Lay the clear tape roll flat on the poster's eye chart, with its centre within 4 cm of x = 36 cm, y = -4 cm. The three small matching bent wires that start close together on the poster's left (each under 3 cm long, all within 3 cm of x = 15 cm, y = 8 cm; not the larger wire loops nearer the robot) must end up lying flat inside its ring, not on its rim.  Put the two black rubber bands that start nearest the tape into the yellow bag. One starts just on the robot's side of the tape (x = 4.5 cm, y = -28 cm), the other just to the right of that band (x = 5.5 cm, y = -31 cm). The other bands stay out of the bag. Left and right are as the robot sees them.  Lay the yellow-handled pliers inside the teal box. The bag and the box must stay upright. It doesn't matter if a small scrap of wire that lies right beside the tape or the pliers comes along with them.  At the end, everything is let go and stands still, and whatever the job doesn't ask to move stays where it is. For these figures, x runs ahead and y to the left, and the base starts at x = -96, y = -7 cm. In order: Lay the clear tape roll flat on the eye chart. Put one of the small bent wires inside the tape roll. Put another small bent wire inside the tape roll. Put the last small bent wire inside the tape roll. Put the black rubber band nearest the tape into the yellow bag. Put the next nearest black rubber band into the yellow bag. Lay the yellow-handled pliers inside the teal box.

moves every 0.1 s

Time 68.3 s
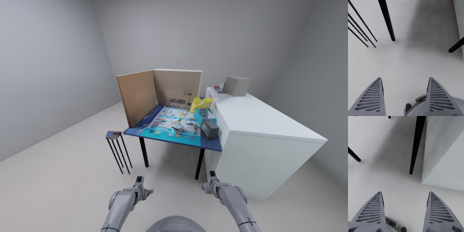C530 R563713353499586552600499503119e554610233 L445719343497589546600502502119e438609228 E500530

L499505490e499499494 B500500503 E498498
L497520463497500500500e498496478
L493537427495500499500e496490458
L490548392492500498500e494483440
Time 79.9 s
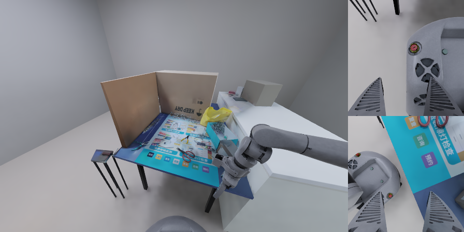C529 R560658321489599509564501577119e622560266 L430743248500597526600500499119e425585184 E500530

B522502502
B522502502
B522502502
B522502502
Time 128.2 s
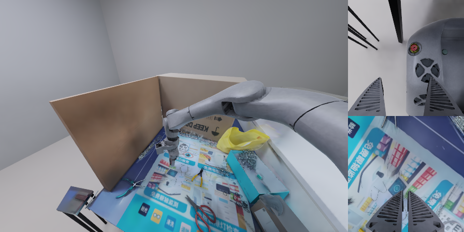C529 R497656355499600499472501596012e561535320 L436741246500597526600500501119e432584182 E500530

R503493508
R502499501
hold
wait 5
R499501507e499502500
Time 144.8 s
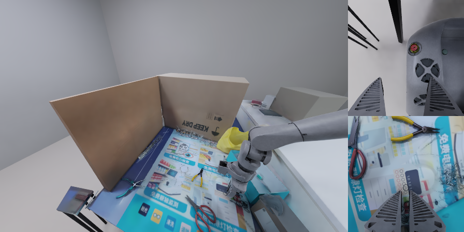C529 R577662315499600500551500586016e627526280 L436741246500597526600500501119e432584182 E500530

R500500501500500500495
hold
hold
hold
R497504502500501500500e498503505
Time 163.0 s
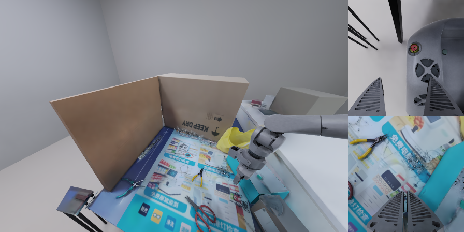C529 R590649326498600504587499550008e631531267 L436741246500597526600500501119e432584182 E500530

R520451533506510502500
R520451533506510502500
R523457530505511502500
R525460531504511502500e500483501
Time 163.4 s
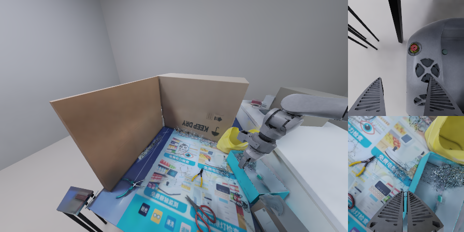C529 R599632338497599511593499536008e632528264 L436741246500597526600500501119e432584182 E500530

R527462532504511501500e499477505
R527459538506510501500
R527463537505510502500
R529468534504510502500e496475511
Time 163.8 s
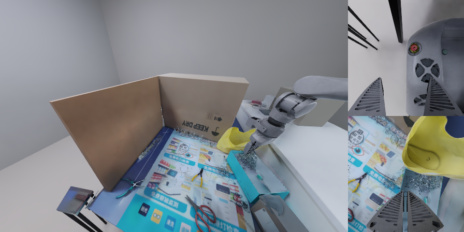C529 R610618351497598517598500522008e631520267 L436741246500597526600500501119e432584182 E500530

R530470533503510501500e494471513
R530464540505510500500
R528467538505510501500
R527471533504510502500
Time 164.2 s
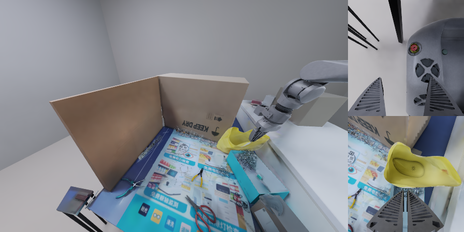C529 R622605366498597524600500507008e628511272 L436741246500597526600500501119e432584182 E500530

R522477526503508501500e491480514
R518483519502506500500e491481512
R508487515502503500500
R500494507
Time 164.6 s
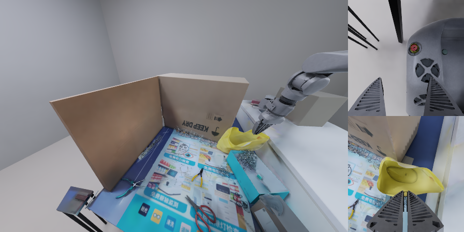C529 R629599372500596526600500500008e626506276 L436741246500597526600500501119e432584182 E500530

R497500500
R498500500
R498500500
R498500500
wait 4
R501503502e499501503
R505511508500502500500e497504509
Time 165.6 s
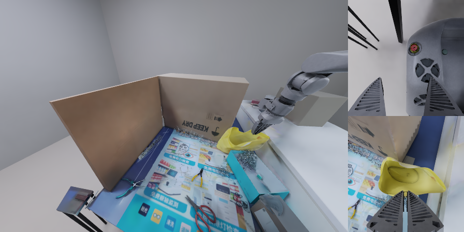C529 R628600373499596526600501499008e625506278 L436741246500597526600500501119e432584182 E500530

R512522516499503500500e493508519
R515533524499504500500e489514528
R519545528499504498500e486521533
R516555529499502497500e483529536
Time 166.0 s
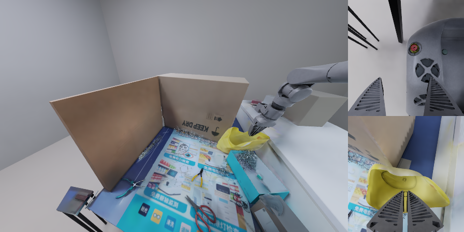C529 R634613383500596526600502494008e621512288 L436741246500597526600500501119e432584182 E500530

R510562528e481537536
R505568525e479544533
R500570519499497499500e479548528
R493568513499496499500e480548521
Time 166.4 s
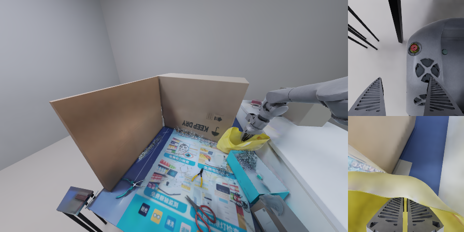C529 R634637394500596527600501495008e613528300 L436741246500597526600500501119e432584182 E500530

R491561508499496499500e482545514
R490550503499496500500e486537509
R494533499e492523504
R498515499e498510501
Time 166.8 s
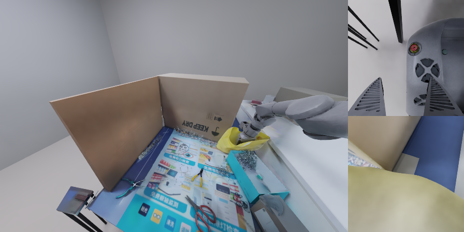C529 R631653395499597526600501499008e608540303 L436741246500597526600500501119e432584182 E500530

R500504500
hold
hold
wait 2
R500501500500500500524
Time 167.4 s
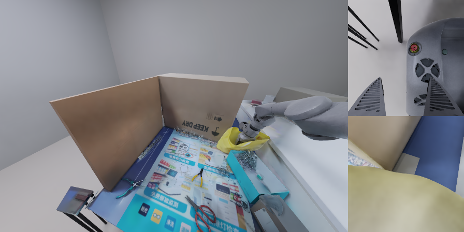C529 R631653395499597526600501500013e607541304 L436741246500597526600500501119e432584182 E500530

R500501500500500500524
R501501500500500500513
R501500500
R500489497
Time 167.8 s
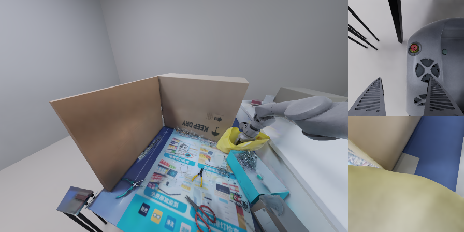C529 R631653395499597526600501500030e608539303 L436741246500597526600500501119e432584182 E500530

R500478494
R500460493
R501450489
R501445488
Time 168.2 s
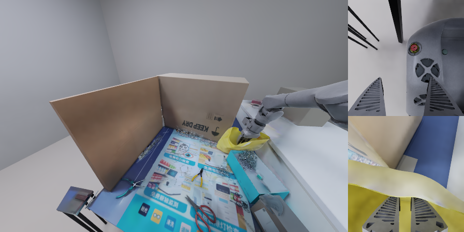C529 R630639391499597526600502500030e615527298 L436741246500597526600500501119e432584182 E500530

R501444488
R501443488
R502444487
R498445487501500500537
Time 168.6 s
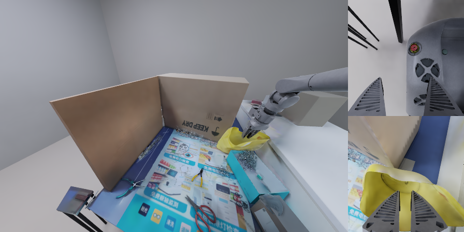C529 R630617385499597526600502500038e619514290 L436741246500597526600500501119e432584182 E500530

R493446488501500499537
R476454490500500500520
R462462492
R457466493
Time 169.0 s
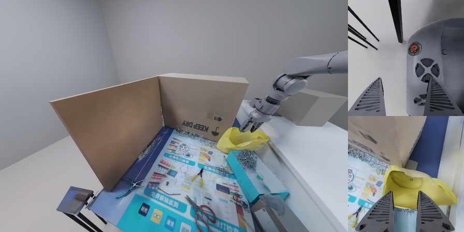C529 R620601381499597526600502499066e620505285 L436741246500597526600500501119e432584182 E500530

R457467493e494471493
R465473494e493472494
R474474501
R486485501
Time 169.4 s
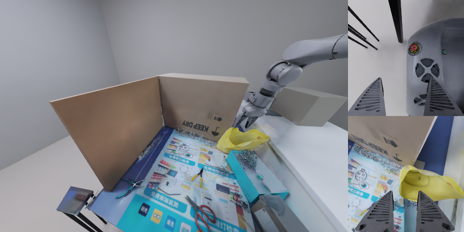C529 R607592379498597526600502499066e618497283 L436741246500597526600500501119e432584182 E500530

R496495501
hold
hold
R497502503e500501501
R489509508501499500500e499504504
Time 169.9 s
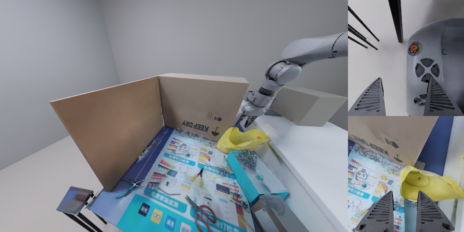C529 R606592380499596526600501500066e618496284 L436741246500597526600500501119e432584182 E500530

R477519514502499501500e499508508
R465530518503499502500e498513512
R455540519503500502500e497518516
R447548516502501503500e496523519
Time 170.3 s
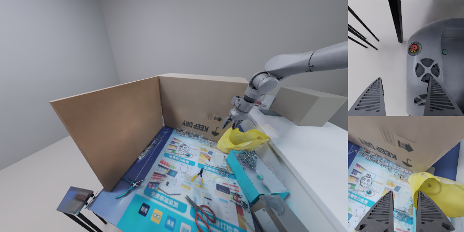C529 R591603388496595531600504500066e617502289 L436741246500597526600500501119e432584182 E500530

R443554509501503504500e495527519
R442559500499506505500e495531519
R442562489497509505500e495534518
R446564477495511505500e494536516
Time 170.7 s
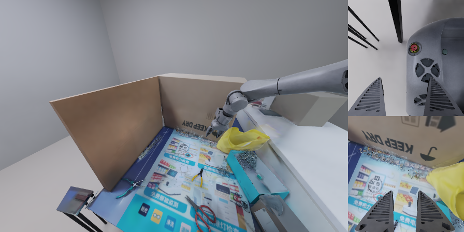C529 R567624388493595532599511489066e615514296 L436741246500597526600500501119e432584182 E500530

R451564464493513504500e495537514
R458561453490514503500e494538512
R464557444488514502500e494538509
R471551438487514500500e494536507
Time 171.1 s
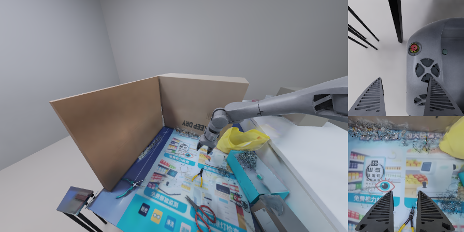C529 R551646370495598520594511468066e613527300 L436741246500597526600500501119e432584182 E500530

R477544435486513499500e495533504
R482536437487512499500e496529502
R487528444488510498500e497524501
R491519456491507498500e497518500
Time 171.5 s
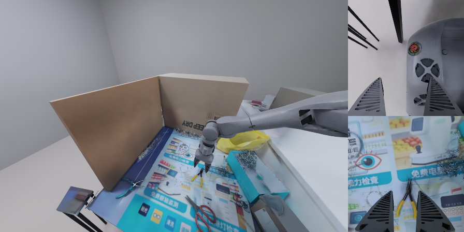C529 R545658347500600504587502452066e611538301 L436741246500597526600500501119e432584182 E500530

R494511473495503499500e499511499
R497505489e500505499
R499501498
hold
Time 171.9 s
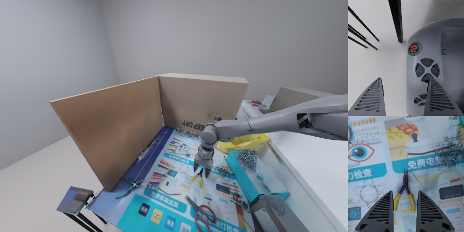C529 R544660342500600501587500450066e610540301 L436741246500597526600500501119e432584182 E500530

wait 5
R499502500
R500504500
R500505501
R500505502
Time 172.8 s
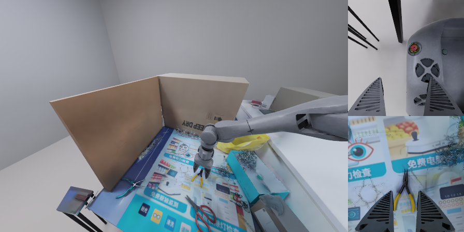C529 R544661342500600500587500450066e610541301 L436741246500597526600500501119e432584182 E500530

R500505502
R500504502
R501504502
R501504503
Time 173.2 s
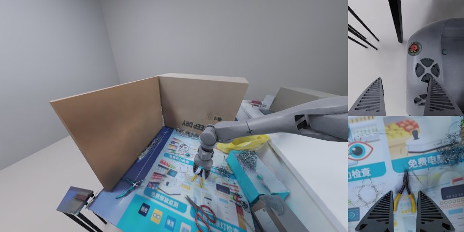C529 R543662342500600500586500450066e610541301 L436741246500597526600500501119e432584182 E500530

R502504503
R501504502
R501505501
R501505501
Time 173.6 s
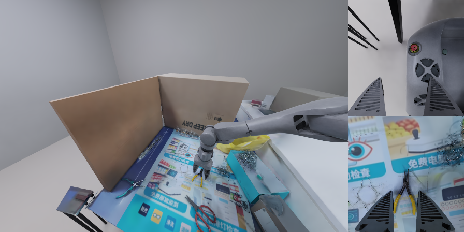C529 R543664342500600500586500450066e610542301 L436741246500597526600500501119e432584182 E500530

R502505502
R502504502
R501504501
R501504501
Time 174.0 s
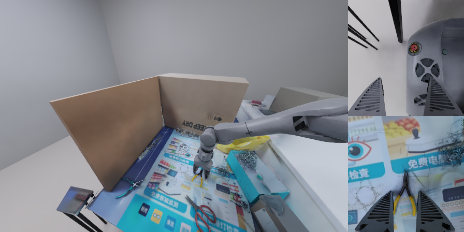C529 R544665342500600501586500450066e610542301 L436741246500597526600500501119e432584182 E500530

R501503502
R501502502
hold
hold
hold
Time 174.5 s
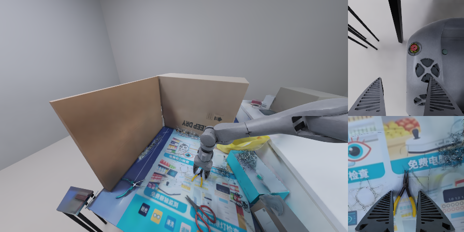C529 R544665343500600501586500450066e610542301 L436741246500597526600500501119e432584182 E500530

hold
hold
hold
R500500500500500500460
R500500500500500500460
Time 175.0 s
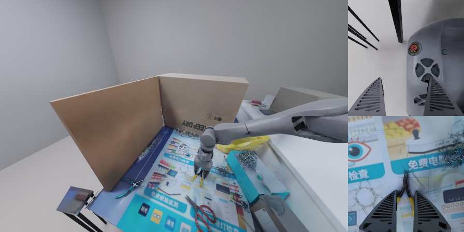C529 R544665343500600501587500450037e609543301 L436741246500597526600500501119e432584182 E500530

R500500500500500500460
R500500500500500500473
R500500500500500500474
R500500500500500500474
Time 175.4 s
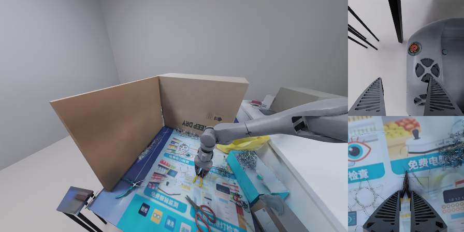C529 R544665343500600501587500450027e610542301 L436741246500597526600500501119e432584182 E500530

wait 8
R508489499499498500490
R516478497499496500490
R531470495499492501490
R542467493499489501490
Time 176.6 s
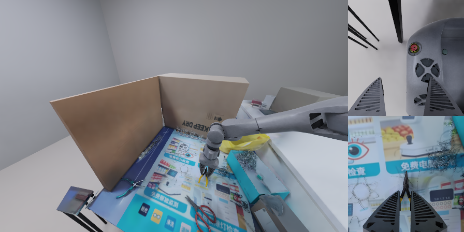C529 R553657340500600499591500458027e616537295 L436741246500597526600500501119e432584182 E500530

R548466494499489501490e526472470
R548465494499489501490e522471471
R545461500500488501490
R545462500500488501490
